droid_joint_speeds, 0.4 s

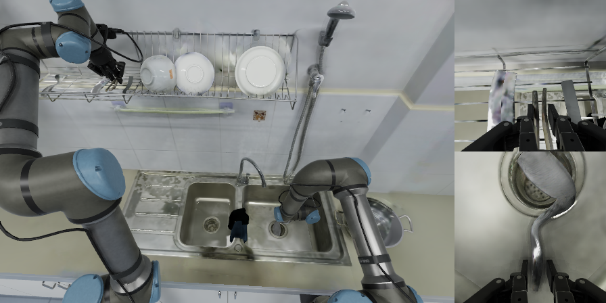R joints -80 -164 -98 -8 89 -121, 572 -419 -185, -1 0 -100, 77 64 0, 28. L joints -72 -107 -53 -94 85 18, 679 436 679, 33 0 -95, -1 -100 0, 23. Camera -104 -39 1162, 67 4 -75, 5 -100 0

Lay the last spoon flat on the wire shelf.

[0.00, -0.01, 0.00, 0.00, 0.00, 0.00, 1.00, 0.00, 0.00, 0.00, 0.00, 0.00, 0.00, 0.61]
